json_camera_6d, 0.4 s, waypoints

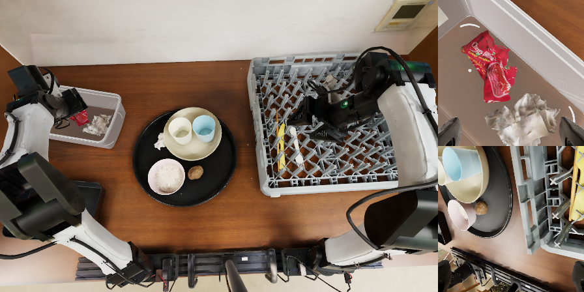R 218 -46 613, -58 27 77, 80 35 48, 91. L -474 -123 747, -28 -16 95, 84 -51 16, 73. Camera 794, 0 -37 -93
{"right": {"position": [0.218, -0.046, 0.613], "rotation": [0.136, -0.897, 0.421, 0.805, 0.348, 0.481], "gripper": 0.091}, "left": {"position": [-0.474, -0.123, 0.747], "rotation": [-0.461, -0.843, -0.277, 0.842, -0.514, 0.163], "gripper": 0.073}}

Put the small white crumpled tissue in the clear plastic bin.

{"right": {"position": [0.197, -0.054, 0.589], "rotation": [0.140, -0.886, 0.442, 0.743, 0.389, 0.544], "gripper": 0.092}, "left": {"position": [-0.428, -0.113, 0.724], "rotation": [-0.190, -0.945, -0.266, 0.978, -0.205, 0.026], "gripper": 0.073}}
